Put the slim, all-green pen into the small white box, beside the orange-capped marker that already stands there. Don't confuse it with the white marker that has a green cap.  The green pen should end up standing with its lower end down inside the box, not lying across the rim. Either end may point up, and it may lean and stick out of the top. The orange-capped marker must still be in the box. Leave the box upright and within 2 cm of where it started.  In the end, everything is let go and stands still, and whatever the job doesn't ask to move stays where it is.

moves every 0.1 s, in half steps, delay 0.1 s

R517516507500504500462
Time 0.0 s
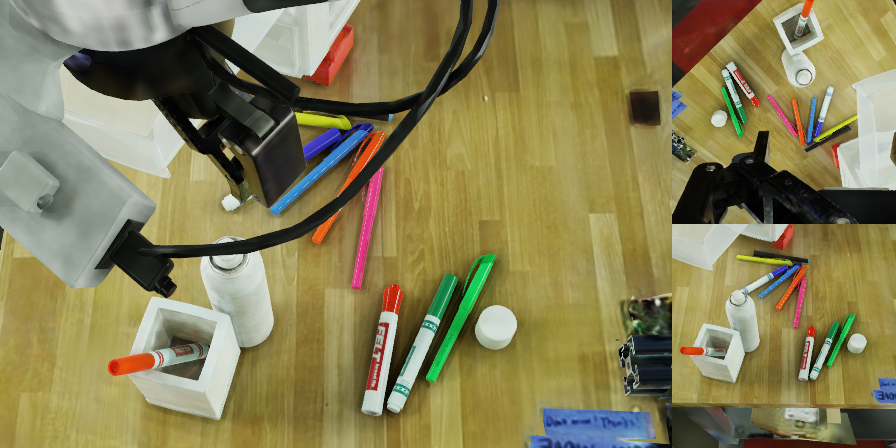C565 R476611308497599512425490565083e379516238

R532532511500510500462
R564562523496540498462
R590588533494572498477
R607604540492596499490
R614608543490606498500
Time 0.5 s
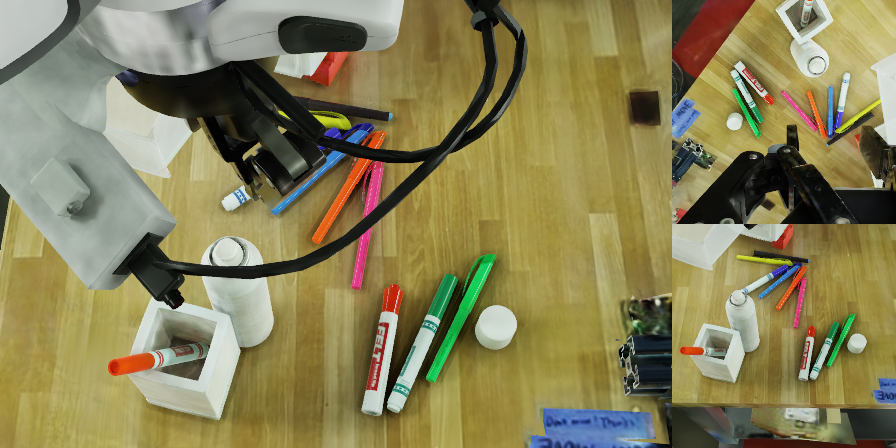C565 R484619310501599511440492579045e384516243

R616606544488610497500
R619602543488610497500
R617598540486612496500
R616596538487612495500
R615594537487612495500
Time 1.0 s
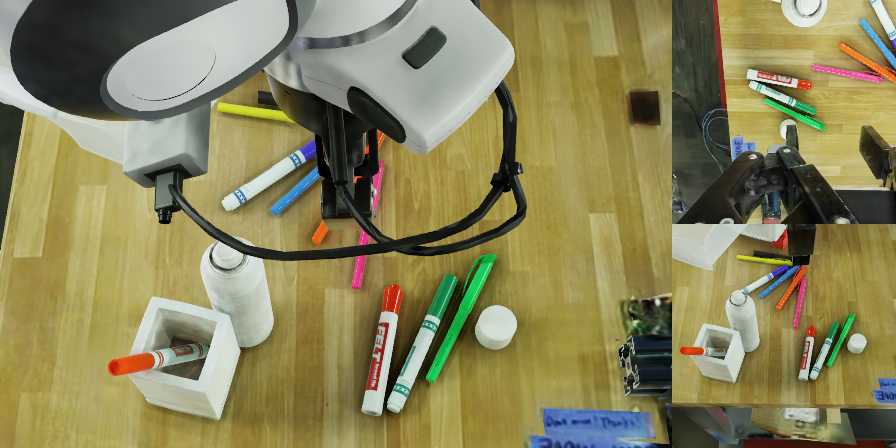C565 R501639317506600503506497600045e401522262

R613594536487610495500
R607592534485610494500
R600592535485612494500
R589590537487612495500
R583588539487612495500
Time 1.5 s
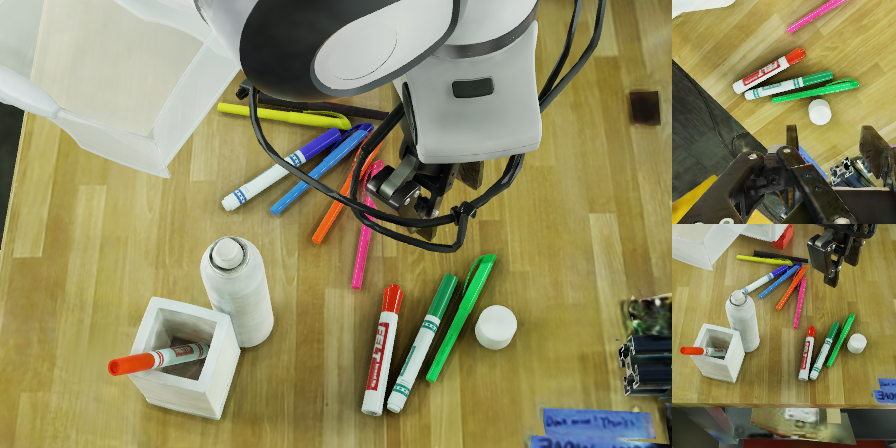C565 R517657321506599491571502571045e417537280

R576586536489612495500
R570582534489612495500
R561580530487612495500
R554578527487612495500
R545572523489604495500
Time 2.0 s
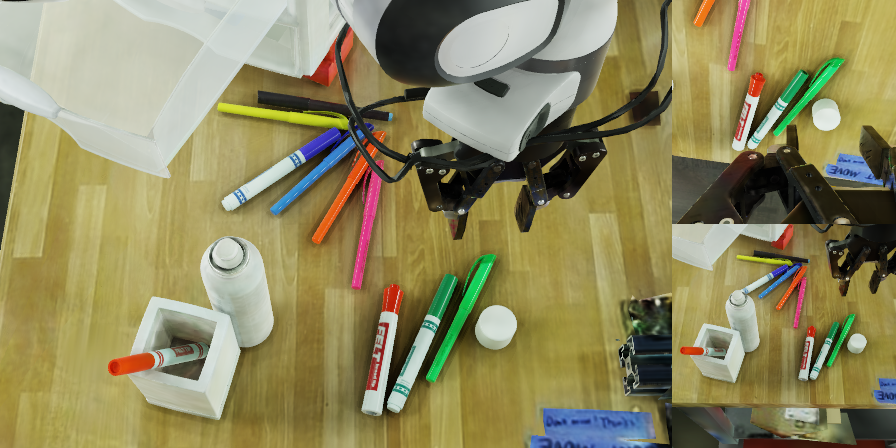C565 R527673324498598482600503506045e429558293

R537566520491596496500
R529556514493570497500
R522546509496550498500
R516526509498528499500
R510510508500516500500
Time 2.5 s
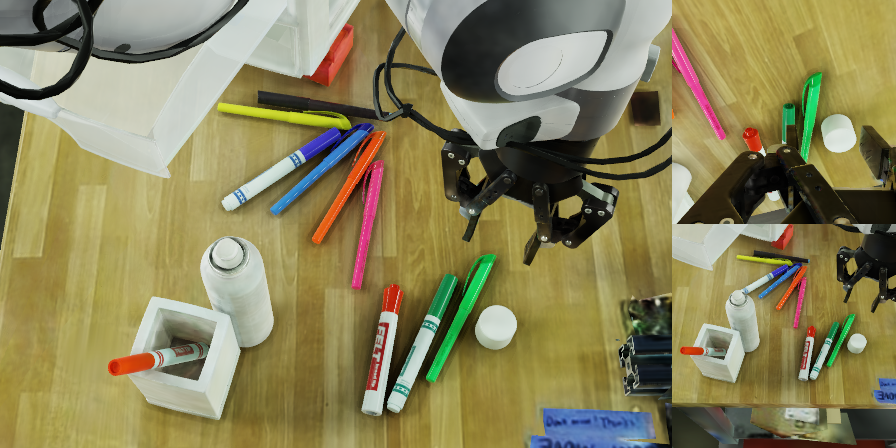C565 R531686326491597480591500458045e436576296

R507496509500510500500
R504490510500508500500
R503490508502506501500
R502494505
R503496503
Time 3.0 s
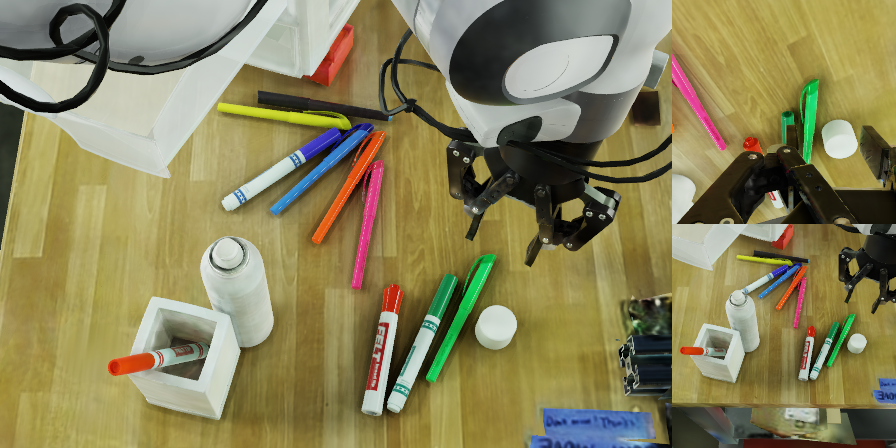C565 R532687327490598480589499454045e437579296

hold
hold
hold
hold
hold
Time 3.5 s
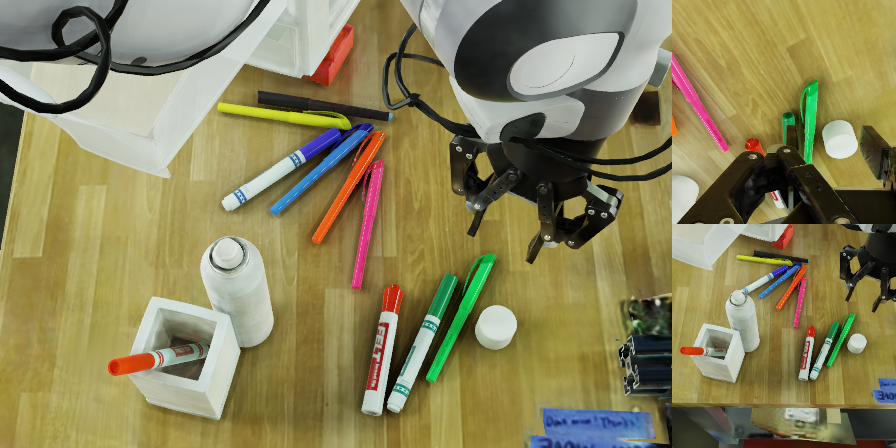C565 R532686327490598480588500453045e437579296

hold
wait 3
R493528501500500500492
R487556501500500500492
R485574500500498500493
R487582501
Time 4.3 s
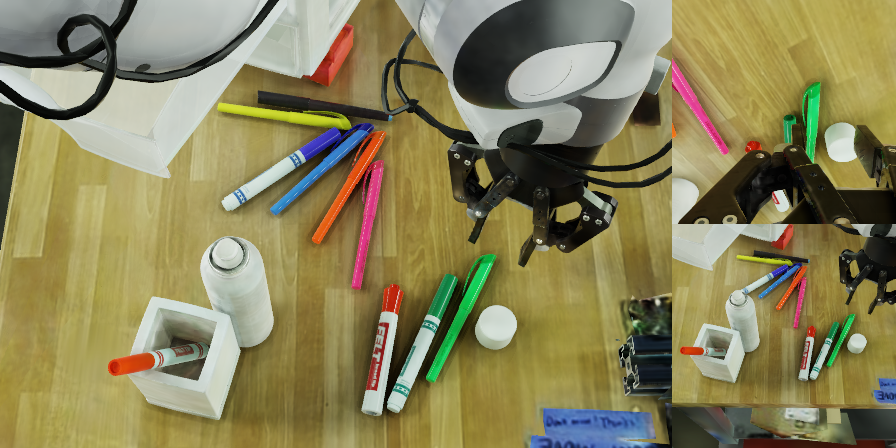C565 R531691327489597480588500453037e437582296

R490570502
R494554504
R497532507
R499518508
R500510511
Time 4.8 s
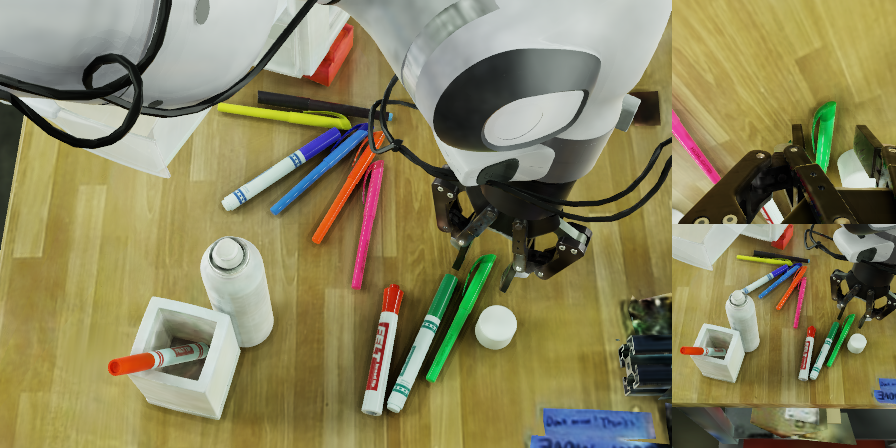C565 R530701326489597479588500453037e438586297

R500508511
R501510509
R501510509
R501510509
R501508509
R501508509501500498464
R500506506501500498464
R501504503501500498465
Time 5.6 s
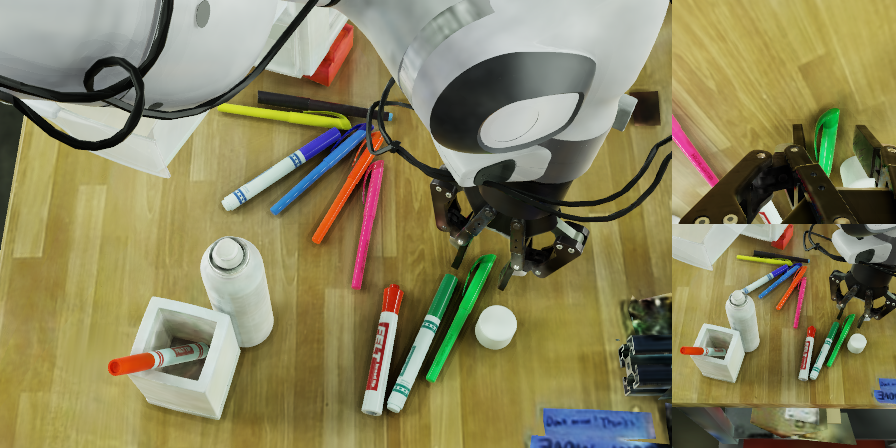C565 R530702327489597480588500453029e438587297

R502502501501500498479
R501502498500500500485
R501502498500500500485
R499502497500500500485
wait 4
R495482496
R492462494
R481426483509500493490
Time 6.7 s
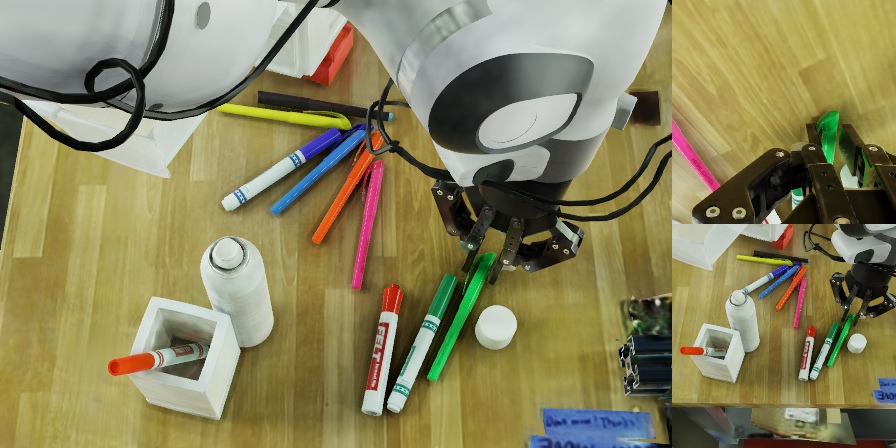C565 R530702327490598481588500453016e437586297

R477426482509498493490
R455394473517498490490
R434376461528494486490
R432394465526494489490
R412384450535494484490
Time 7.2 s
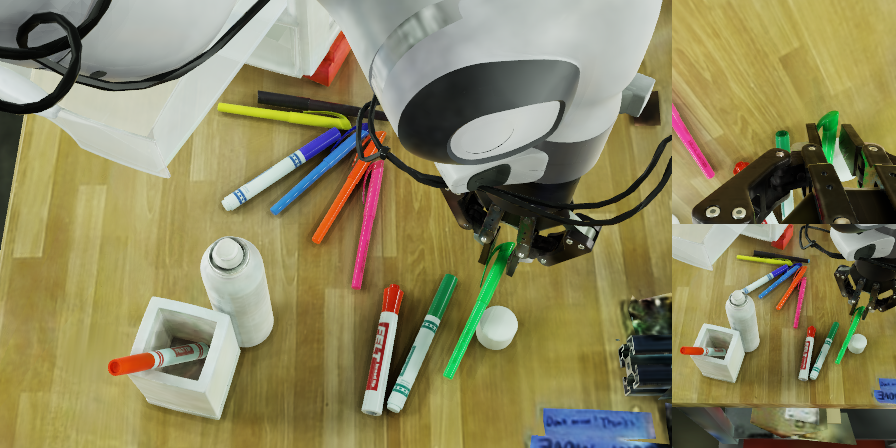C565 R532691325501599490588494453016e433570296

R399378441543494479490
R388366431551492471490
R367362423554490470490
R357360423555490471490
R362374431550490473490
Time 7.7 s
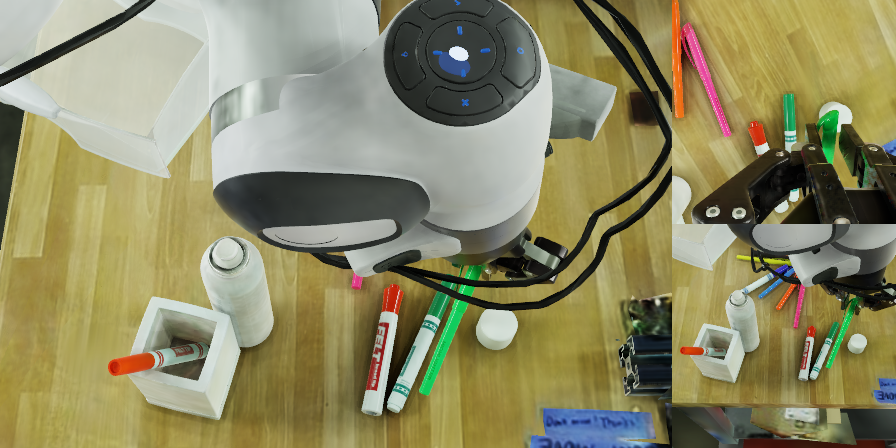C565 R522672317521596518588490453016e420541284

R377388438543490475490
R394404447536492476490
R407418459533492477490
R409426469534492475490
R406428476538492472490
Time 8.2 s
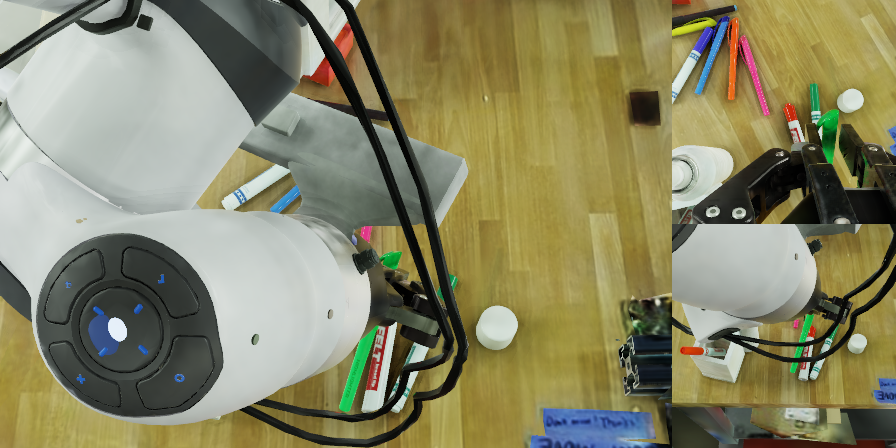C565 R502656306536582544587488452016e404523261

R386426487546490467490
R372422496553490461490
R362426509554490460490
R359430517554492460490
R374442526542496466490
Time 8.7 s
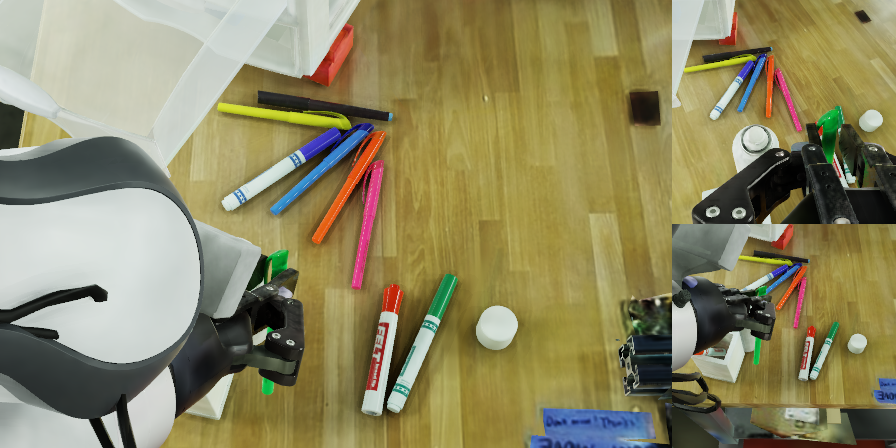C565 R483650306545563563587486452016e391517250

R393452529533498473490
R426458526521500481490
R452462527515498485490
R475464524510498487490
R489464521509498489490
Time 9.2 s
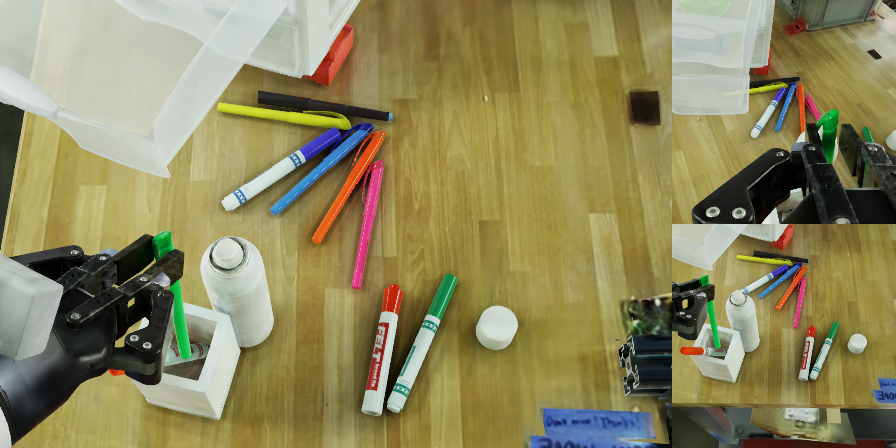C565 R465648309550549571586484451016e379516244

R495468517508500490490
R498468516508500490490
R498468516508500490490
R498468516508500490490
R497472512506500492490
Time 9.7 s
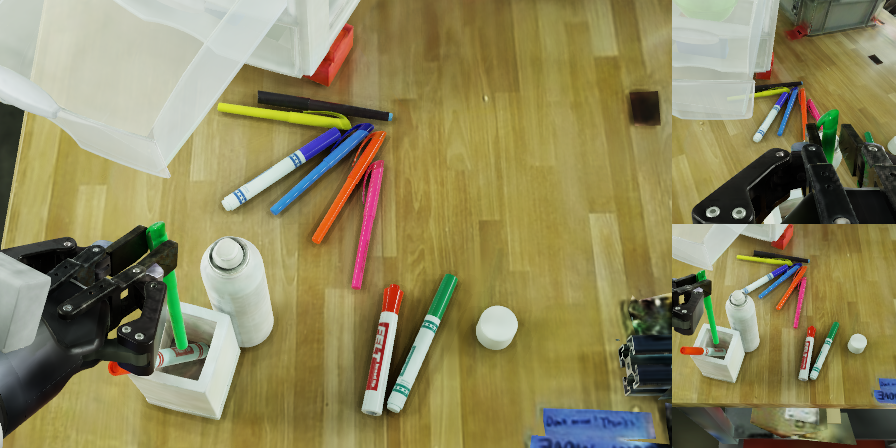C565 R465647310550548572586484451016e378516243

R498480506505500493490
R498488499
R501494498
R502500496
R503504497
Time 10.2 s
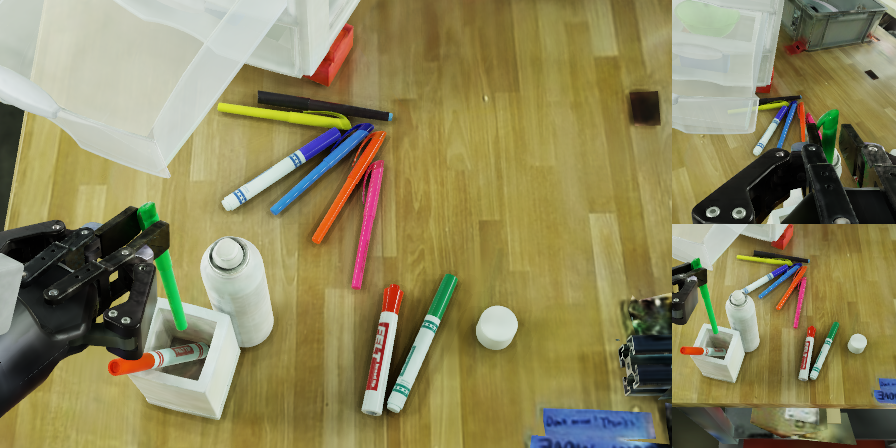C565 R464643311552544573585482451016e375516241

R504506500
R502506501
R502506501
R502506501
R502506501
R502506501
R502506501
R502514501
R500522500
R498542499
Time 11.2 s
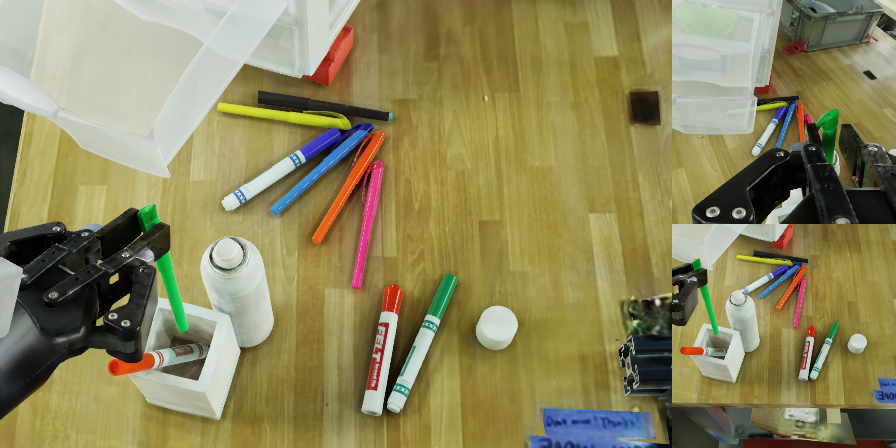C565 R465643311552544573585482451016e375516241

R496560498
R498574495
R502584490
R507586488
R513584484
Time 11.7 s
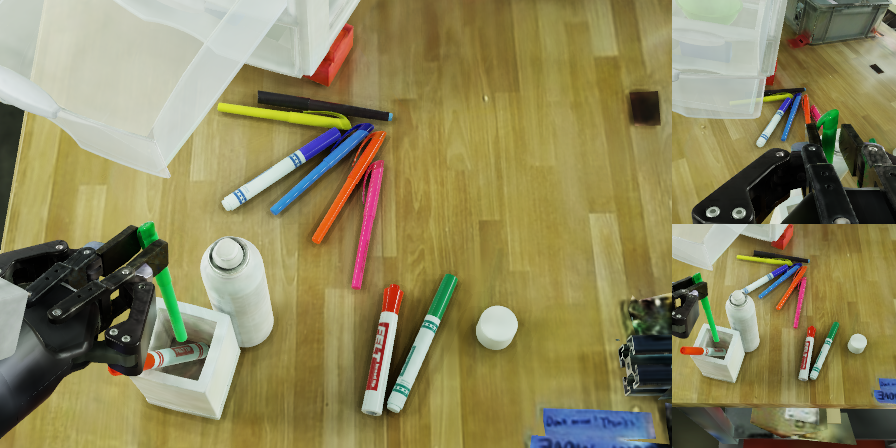C565 R463652311552543574585482451016e384516246

R518578484
R520570484
R519562486
R516556487
R515546491
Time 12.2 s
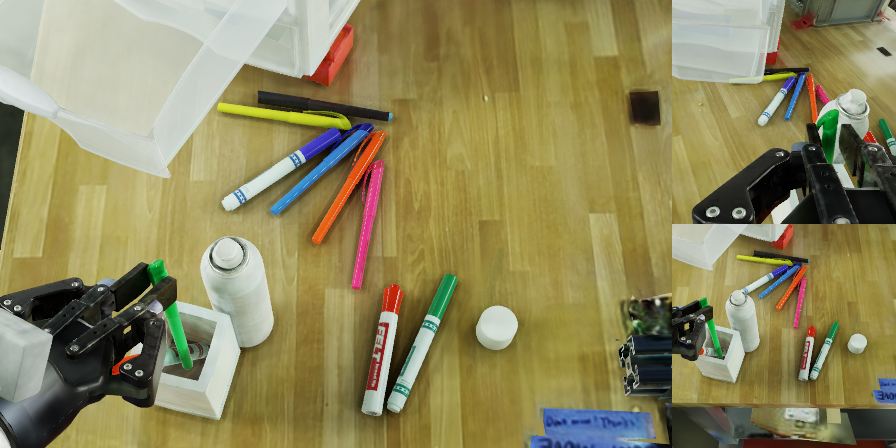C565 R463663309551544574585482451016e399519253

R513540490
R512530492
R511522494
R511516494499502502515
R510510496500502500515
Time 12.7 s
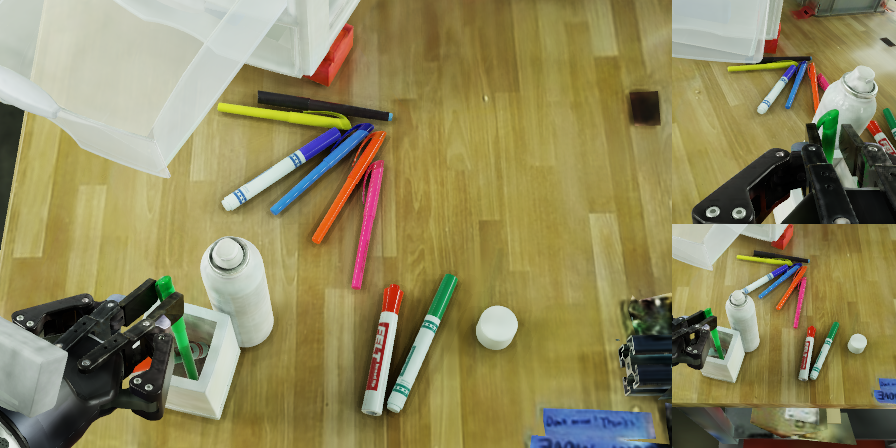C565 R463669308551544574586482452016e405522257

R509508495500502500515
R509506495500502500508
R508506497
R506506496
R503506499
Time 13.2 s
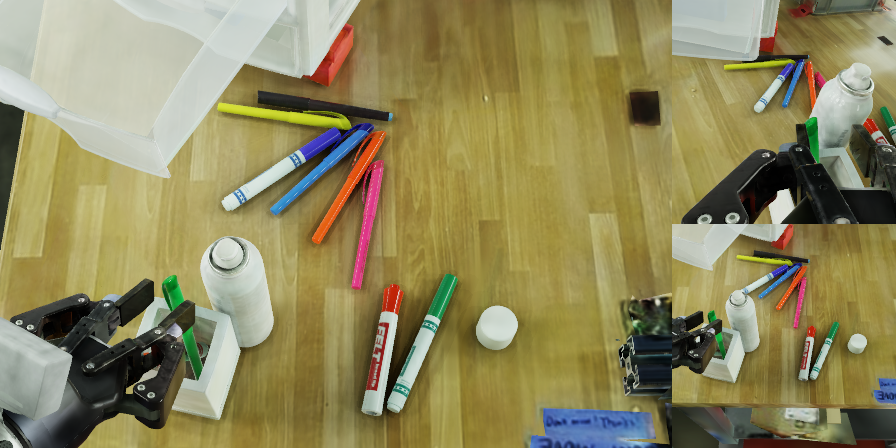C565 R464669308552544573585481451031e406522257

R499506502
R498504506
R498500506
R498498504
R498488499
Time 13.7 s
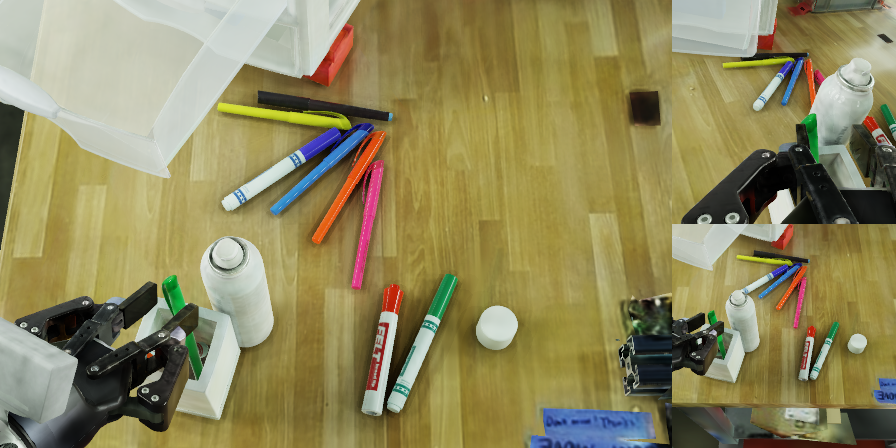C565 R465670308552544573585481451031e407523257

R498478495
R495456491
R492432488
R490410487
R484394487
R476398490
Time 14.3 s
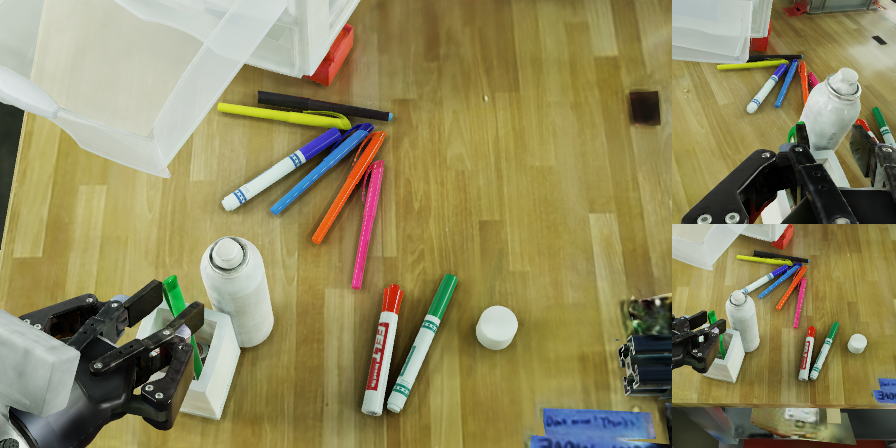C565 R467666307553545572585480451031e402521255

R472412490506498502500
R470436494506498502500
R471458497505496504500
R473476497504496506500
R475484498502496505500
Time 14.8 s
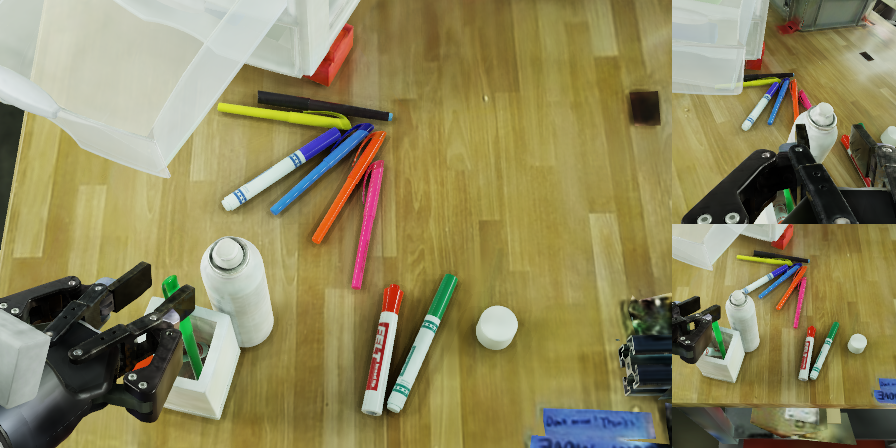C565 R466655306554544572584479450031e389517247

R479486498502498505500
R479484498
R483482499
R488480502
R493484501
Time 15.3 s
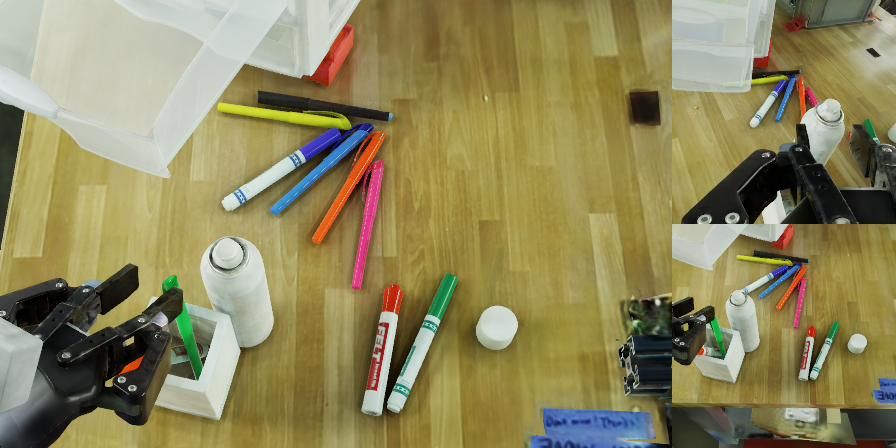C565 R464655305552545573585482451031e387516246

R497490503
R498498504
R500504504
R501506503
R504506502
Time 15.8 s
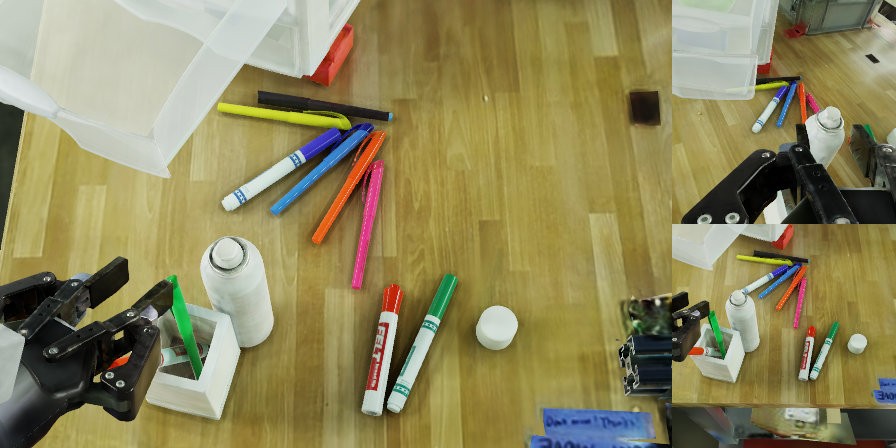C565 R463653306552544573585482451031e383516244

R504506500
R505506498
R505506498
R504506500
R504506502
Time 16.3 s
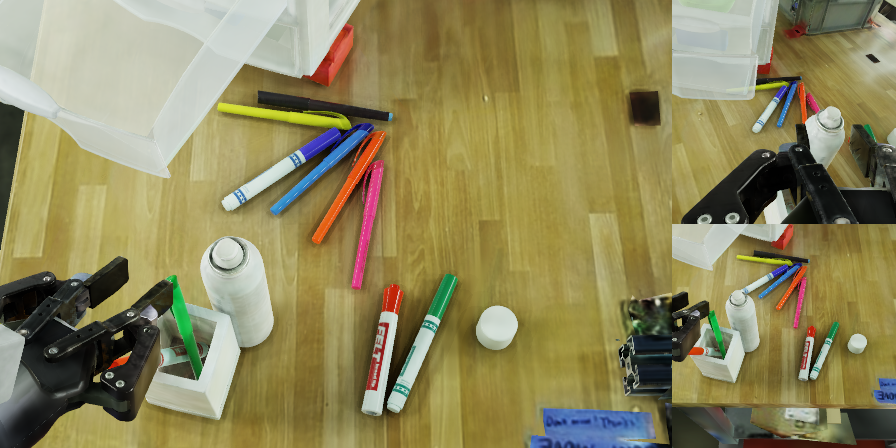C565 R463653305552544573585482450031e383516244

R504506502
R504506502
R504506502
R504506502
R504506502
R504504502
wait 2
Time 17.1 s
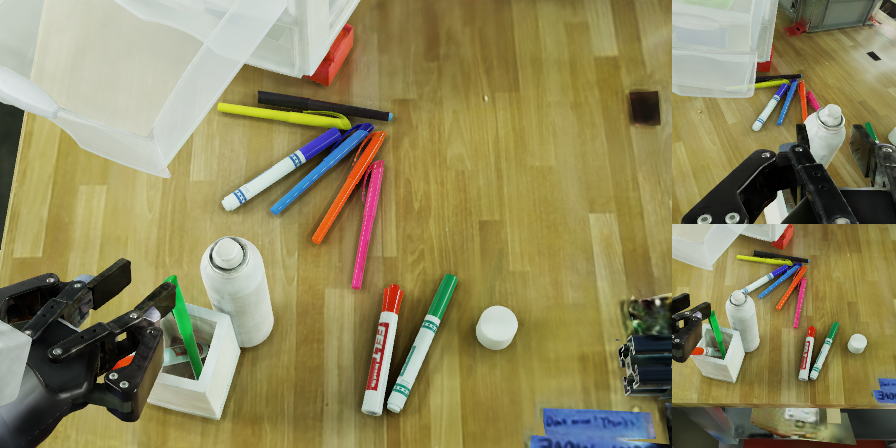C565 R463654305552545573585482451031e385516245

hold
hold
hold
hold
hold
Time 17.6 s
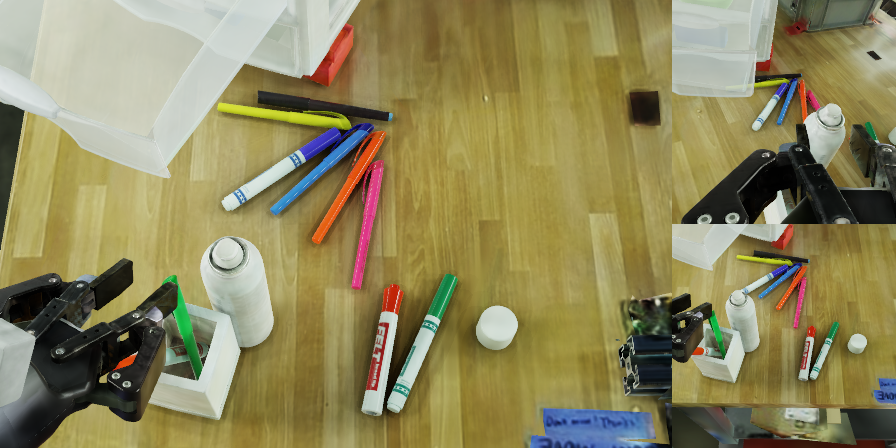C565 R463654305552545573585482451031e385516245

done
